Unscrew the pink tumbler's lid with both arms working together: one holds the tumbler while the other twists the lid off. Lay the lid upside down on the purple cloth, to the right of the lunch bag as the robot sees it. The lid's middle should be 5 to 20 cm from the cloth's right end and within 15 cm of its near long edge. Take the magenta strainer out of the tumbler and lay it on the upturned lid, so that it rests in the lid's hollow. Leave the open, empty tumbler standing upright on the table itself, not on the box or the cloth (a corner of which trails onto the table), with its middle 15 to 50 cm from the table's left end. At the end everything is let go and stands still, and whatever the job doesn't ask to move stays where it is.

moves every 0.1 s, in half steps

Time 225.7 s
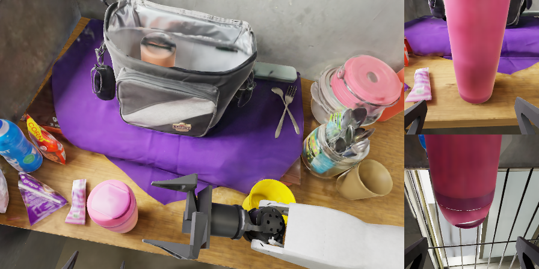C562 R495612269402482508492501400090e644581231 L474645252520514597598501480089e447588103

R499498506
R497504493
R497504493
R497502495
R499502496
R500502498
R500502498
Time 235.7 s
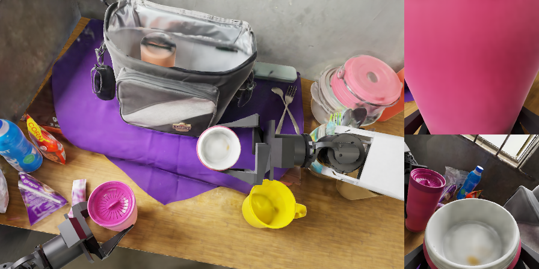C562 R522605295402518504497463593075e661552240 L481649274579513560560501420071e422598143

R499506492447508503490
R498500500440512503490
R498500500449510503490
R523514510478498488490
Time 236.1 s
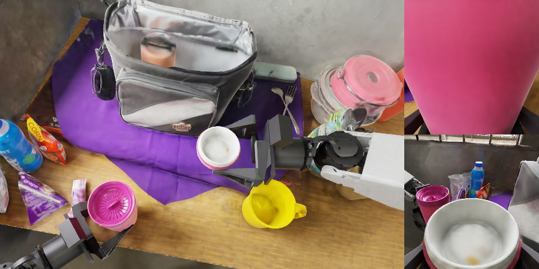C562 R523607294402519502502500600075e661552240 L481649274579513560560501420071e422598143

R546526525498490475490
R539516529503494482490e507490497
R545518541505500485490e507492495
R552536530504494480490
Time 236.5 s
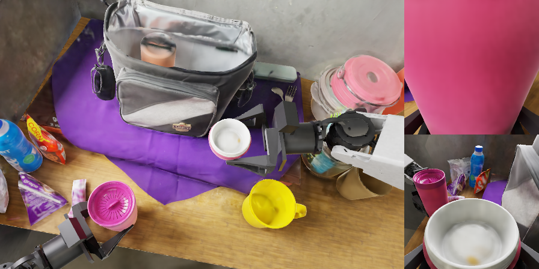C562 R530610299405532498497498600075e662550241 L481649274579513560560501420071e422598143

R551546519502492478490
R551540532504494480490
R552536538505494483490
R554544538504494480490
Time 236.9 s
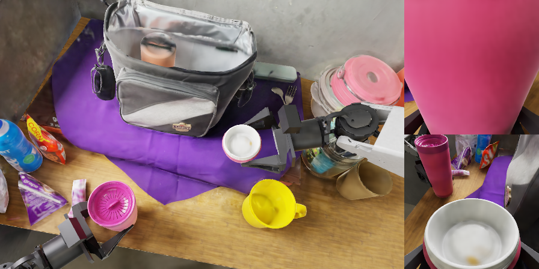C562 R540618303411545492491498600075e662549241 L481649274579513560560501420071e422598143

R551556532504494478490
R544560524504492478490
R537554521504492480490
R522552514504492480490
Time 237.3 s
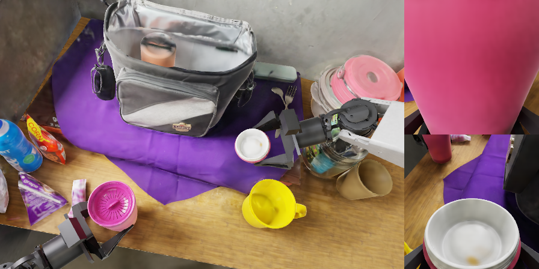C562 R550631307420559489486498599075e661549243 L481649274579513560560501420071e422598143

R516550511504492480490e484520509
R509542508503494482490e484520507
R502528502500496490490
R503530492500496488490
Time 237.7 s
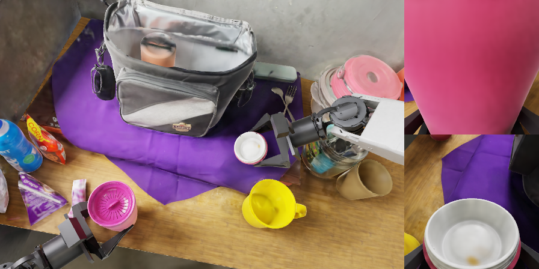C562 R552637309427567487481499598075e658551245 L481649274579513560560501420071e422598143

R505528497501494486490
R502524500502494486490
R497516504502496488490
R497510506503496492490
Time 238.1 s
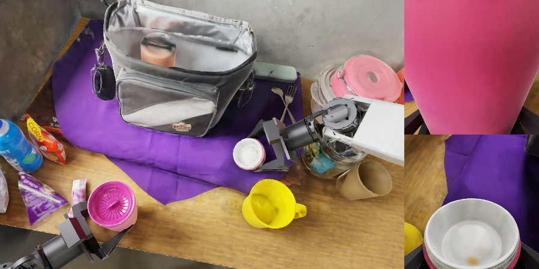C562 R553642308434574485478501598075e656552247 L481649274579513560560501420071e422598143

R497512504
R498514502
R500512500
R502512500
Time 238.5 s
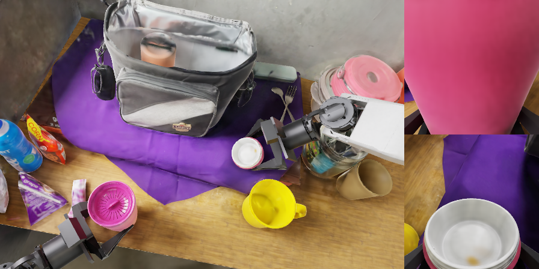C562 R552642308434574485477500597075e656552247 L481649274579513560560501420071e422598143

R502514500
R502514500500500498517
R502512498500500498517
R502512498500502498515
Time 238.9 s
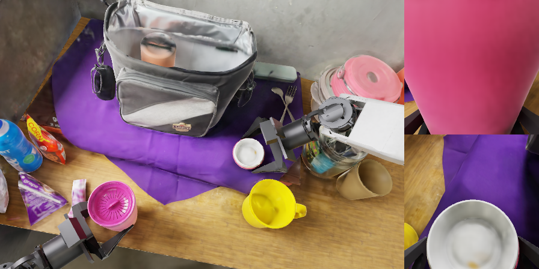C562 R552643308435574485477500597088e655553248 L481649274579513560560501420071e422598143

R502508498
R502506500
R502506498
hold
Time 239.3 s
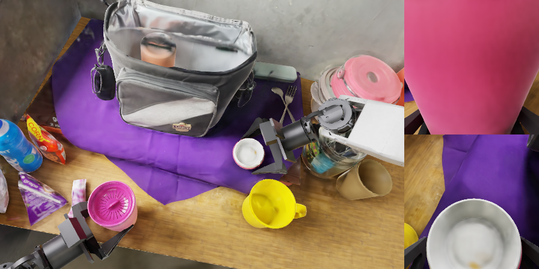C562 R552644308435574485477500597090e655553248 L481649274579513560560501420071e422598143

hold
hold
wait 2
R504478503
R508454503
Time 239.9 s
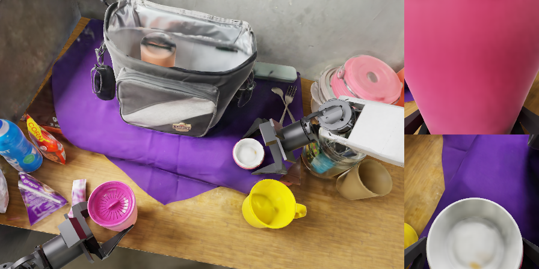C562 R552643308435574485477500597090e656552247 L481649274579513560560501420071e422598143

R504428501
R505408507
R491404503502494498500
R477408492503488496500
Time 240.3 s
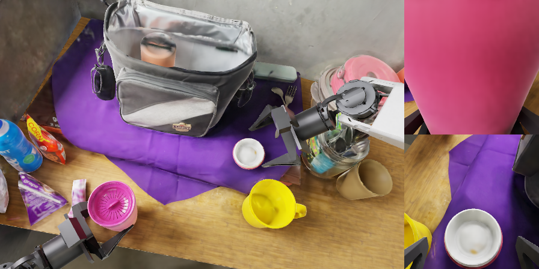C562 R553628308436576484476500597090e659547247 L481649274579513560560501420071e422598143

R449420477503484496500
R427430466503484496500e484504520
R421448463502484498460e476514522
R422468459502486498460
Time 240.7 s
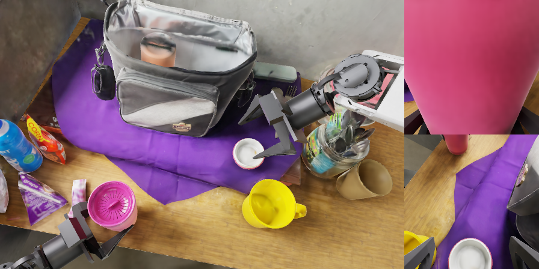C562 R541615304440577481467498594066e657546250 L481649274579513560560501420071e422598143

R436486458499488496460
R435482464500488498466
R428478469502488498482
R426480468502490498494
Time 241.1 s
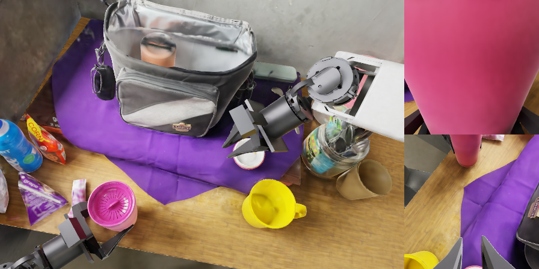C562 R529613297444579477461499592019e651549255 L481649274579513560560501420071e422598143

R425484464502488498500
R428488461500488498500
R428488463500488498500e450528528
R425488464502488498500e446530529
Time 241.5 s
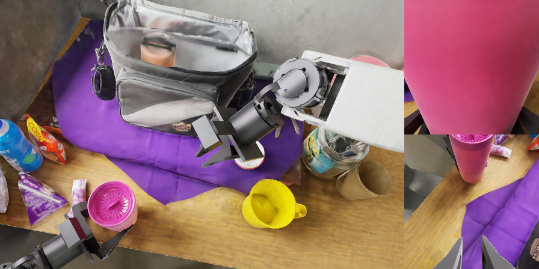C562 R518612291447581474455499590019e644552260 L481649274579513560560501420071e422598143

R424492462502488498500
R432498459501488496500
R432494461501488496500
R429490465502488498500
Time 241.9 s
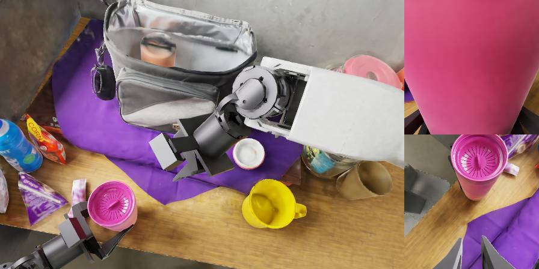C562 R503612283451582471449500586019e633556266 L481649274579513560560501420071e422598143

R438490473502488498500
R444494472500488498500
R452498475501490496500
R455498480503492496500
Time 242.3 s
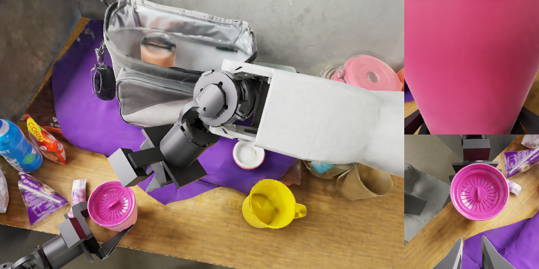C562 R492611278455583469443499582019e623558271 L481649274579513560560501420071e422598143

R468496486500494498500e466512510
R472496487500494500500e470512507
R475498489500494498500
R480502486500494498500
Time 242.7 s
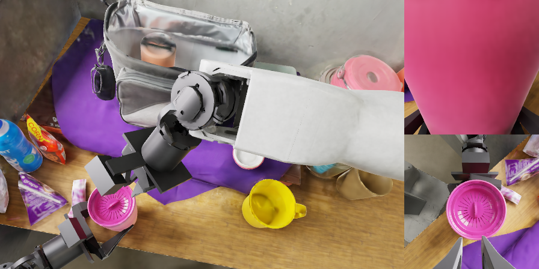C562 R487611276457584468440500580019e617560273 L481649274579513560560501420071e422598143

R485500491
R483496493500496500500
R485496495
R485496495502496498500
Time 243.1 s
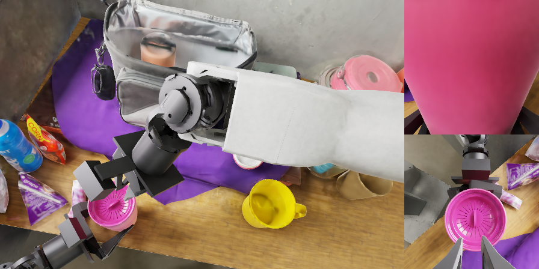C562 R484611274457584467438500579019e614560274 L481649274579513560560501420071e422598143

R485498493
R491498494
R496496497
hold
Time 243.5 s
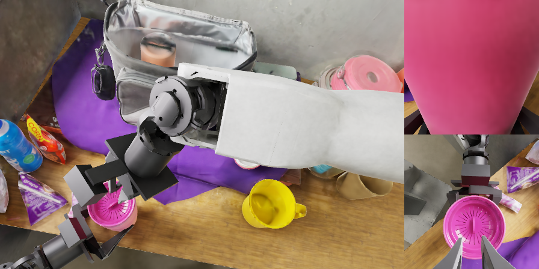C562 R483611273458585467437499578019e612561274 L481649274579513560560501420071e422598143

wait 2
R489512494
R478526488
R480538488
R484542487
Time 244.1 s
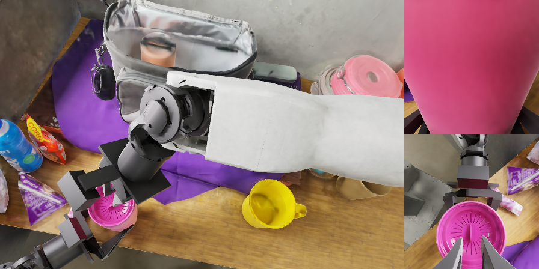C562 R480615272459585467437499578019e610562274 L481649274579513560560501420071e422598143

R493534493
R496524497
R498516500
R498512502
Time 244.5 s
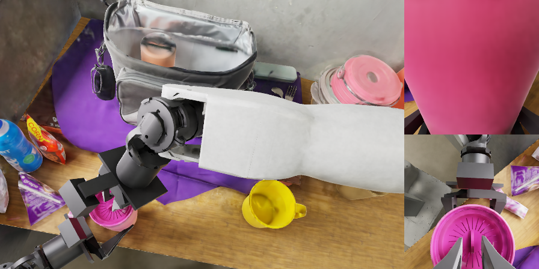C562 R479620272459585467437500578019e608564273 L481649274579513560560501420071e422598143

R500510500
R500510498
R500510498
R498510500
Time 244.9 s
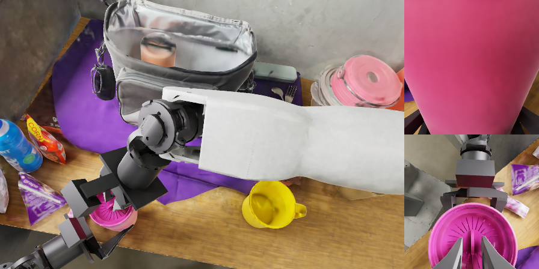C562 R479621272459585467437500578019e608565273 L481649274579513560560501420071e422598143

R498506500500500500481
R500506500500500500481
R500506500500500500493
R500506500
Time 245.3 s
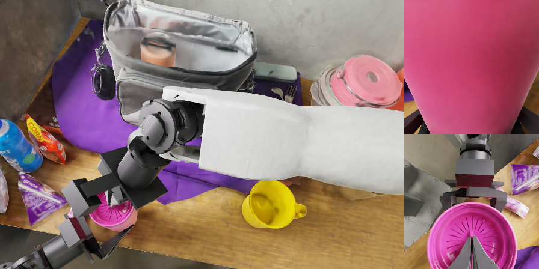C562 R479621272459585467437500577002e608565273 L481649274579513560560501420071e422598143

R502506500
R502504500
R500490500
R500474500
R500448500
R500428500
R523430510502508500499
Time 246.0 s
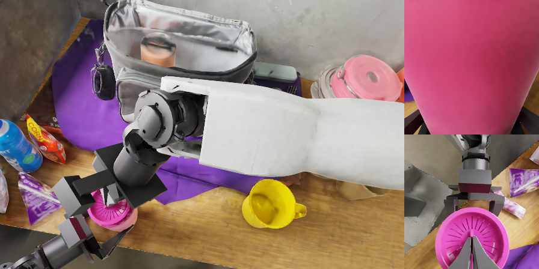C562 R479614271459585467438500578002e610562274 L481649274579513559560501420071e422598143

R551448523507518497499
R555474522505518495499
R560488517503516494499
R564490520503518496499
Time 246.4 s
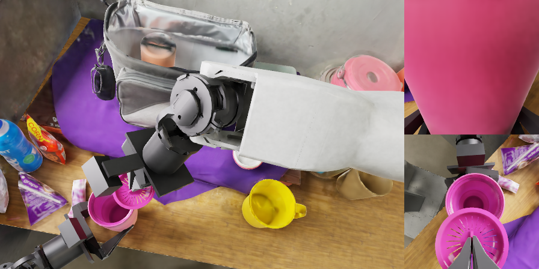C562 R490609277459588476448499585002e620559272 L481649274579513559560501420071e422598143

R562486515502516498499
R570494519503516496499
R573498525505518495499
R575498526505520497499
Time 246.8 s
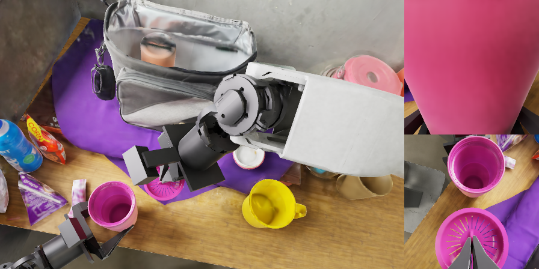C562 R503609281459590484458497591002e631557267 L481649274579513559560501420071e422598143

R549496511502512498499
R549500511500510498499
R558502517503514496499
R570502519503516496499
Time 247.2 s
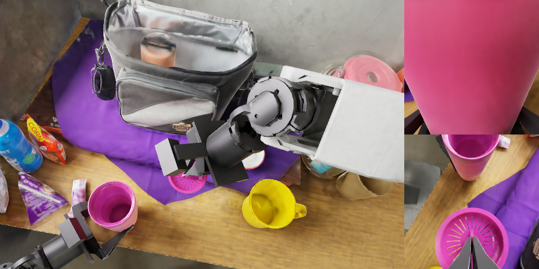C562 R513609284459591489466496594002e639555262 L481649274579513559560501420071e422598143

R554500514503512496499
R554504516503512496499
R558506519504516499499
R568508518504518499499
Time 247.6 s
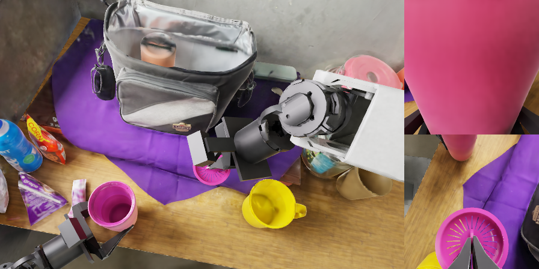C562 R524611289460592496476493597002e648552256 L481649274579513559560501420071e422598143

R553508512501512496499
R551512511501512496499
R552514517503516496499
R558516517505518497499
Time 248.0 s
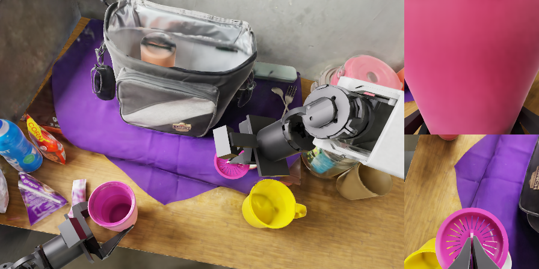C562 R535614293463593503486491599002e654551250 L481649274579513559560501420071e422598143

R563526513503518494499
R555528512503518496499
R541522509502516498499
R528514505500510498499e514488488
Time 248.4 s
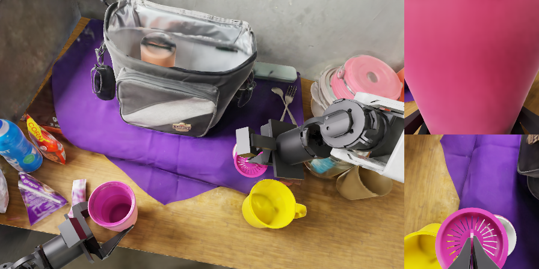C562 R545620295466594509498489599002e660549244 L481649274579513559560501420071e422598143

R518516501500508498499e507490495
R511512506502508498499
R506508511504508499499
R506512503502508500499
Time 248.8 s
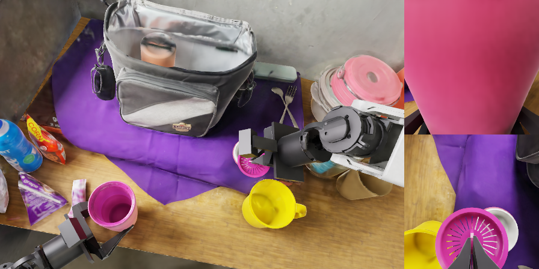C562 R548623297468594513503487599002e660549243 L481649274579513559560501420071e422598143

R504512499500506500499
R505512495498506500499
R504508501500506500499
R504508503502506500499e501494504
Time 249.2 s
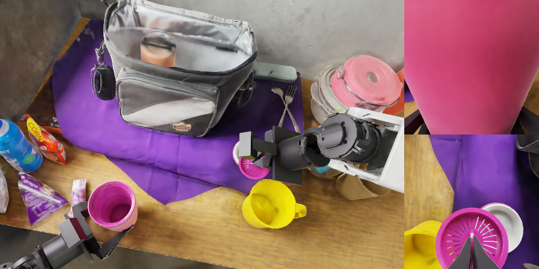C562 R549627297470594515507487599002e661550242 L481649274579513559560501420071e422598143

R500506498e501490508
R498494502
R494482511
R495486507
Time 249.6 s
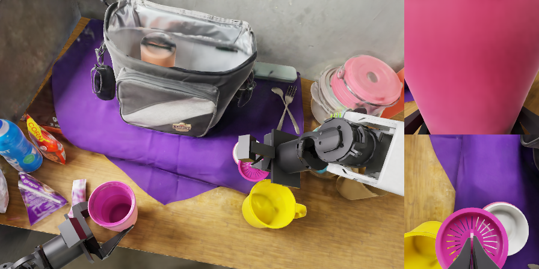C562 R550628296470594515508487599002e661549243 L481649274579513559560501420071e422598143

R496492501
R496494501
R496494501
R498496502
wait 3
R498506520 L500500500500500500519
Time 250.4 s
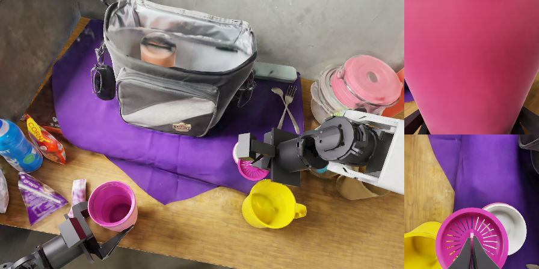C562 R549627297470594515508487599002e660549243 L481649274579513559560501420071e422598143

R499510540 L500500500500500502519
R504520556 L500500500500500500518
R501526553
R502532533 L476490488
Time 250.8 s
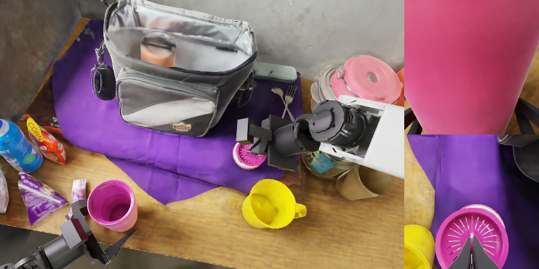C562 R550631306469594516509486599002e658550246 L482650273580513559560501420089e422598142

R505534517 L458482472
R507528507 L443482457
R506520503 L435482456
R504516499e499492508 L457486468
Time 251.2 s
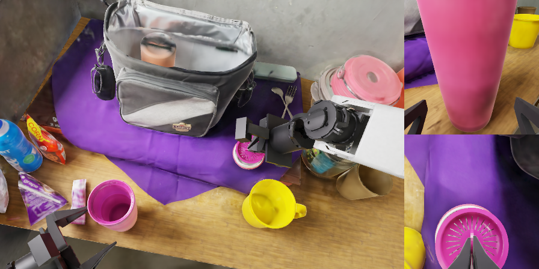C562 R551635308470594515509487599002e657551247 L471647266579513560560501420089e416592137

R503512496e499492508 L467488470
R502506502 L461484469
R501498508502500500515 L476486477
R501502504500500500515 L486498489
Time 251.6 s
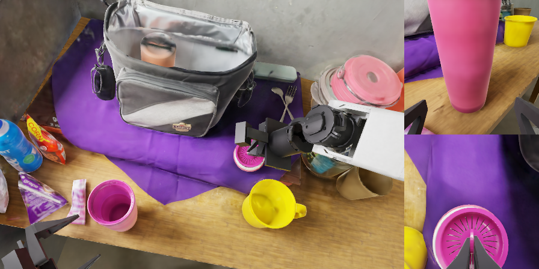C562 R551637308470594515508487599010e657551248 L466645261580513559560500420089e412588133

R500502502500500498512 L496500499
L499496504
L499496504
L499496504
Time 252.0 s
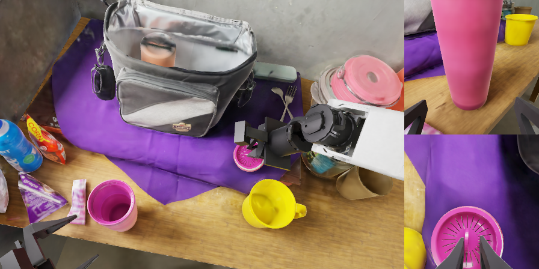C562 R551637308470594515508487599016e656551248 L465645261579514559560500420089e411587133

L499496504
R496480497
R491458494
R499440496496500513535
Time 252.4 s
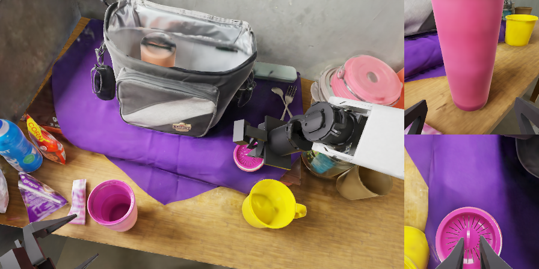C562 R549632307469594514508488599022e657549248 L465644262579514559560501420089e411587133

R509438497493498525534
R530452501494500521522
R532480502496504509500
R517482495496502509500
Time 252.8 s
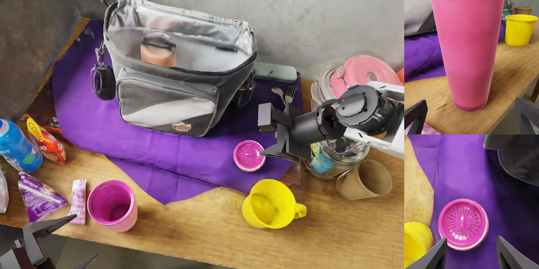C562 R554624308458590512510491599050e663544243 L465644262579513559560501420089e411587133

R505480493496498513500
R507478493496498511500
R514482499497502508500
R513486498497502508500
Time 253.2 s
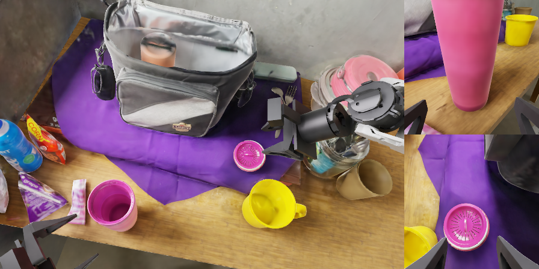C562 R554619308451586510510494599050e665542241 L465644262579513559560501420089e411587133

R509488494497500508500
R507488493497500508500
R507488495497500508500
R507490495
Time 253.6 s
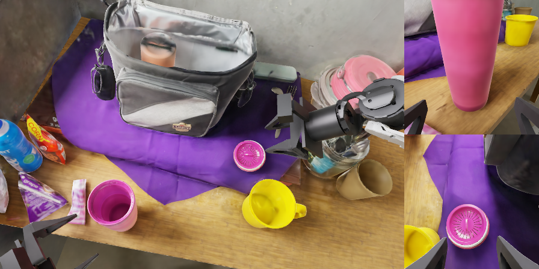C562 R555617308447584509510496599050e667541239 L465644262579513559560501420089e411587133

R505496495
R501500494
R499500496
R499500496
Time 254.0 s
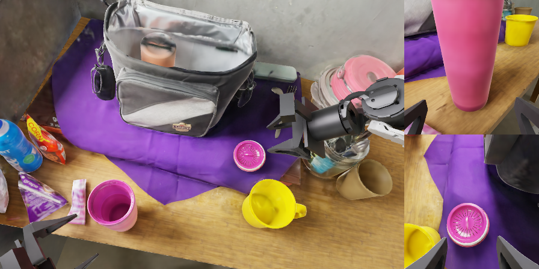C562 R555616307446584509510496599050e667540239 L465644262579513559560501420089e411587133

R499500496
hold
hold
hold
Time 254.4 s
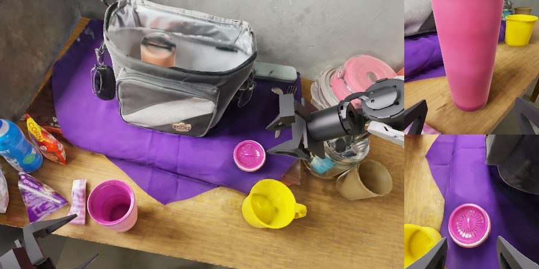C562 R555616307446584508510496599050e667540239 L465644262579513559560501420089e411587133

hold
hold
hold
hold
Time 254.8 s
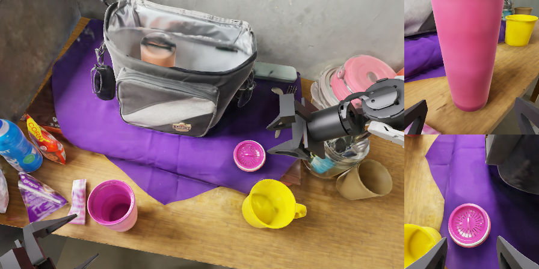C562 R555616307446584508510496599050e667540239 L465644262579513559560501420089e411587133

hold
hold
hold
hold
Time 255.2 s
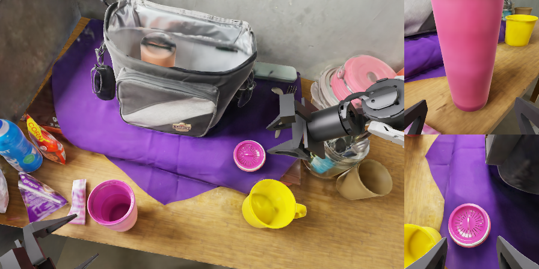C562 R555616307446584508510496599050e667540239 L465644262579513559560501420089e411587133

hold
hold
hold
